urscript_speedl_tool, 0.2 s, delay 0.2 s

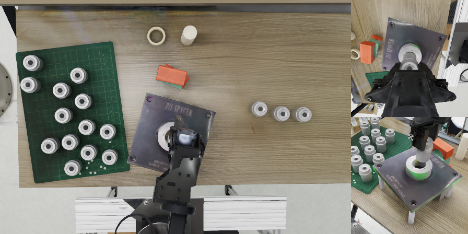R 36 688 -77, -1 100 1, -1 1 -100, 29. Camera 866, 5 100 -5, 100 -5 0

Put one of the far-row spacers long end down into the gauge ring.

speedl(in_tool([-0.007, 0.013, 0.024, 0.00, 0.00, 0.00]), a=5)
rq_move(255)
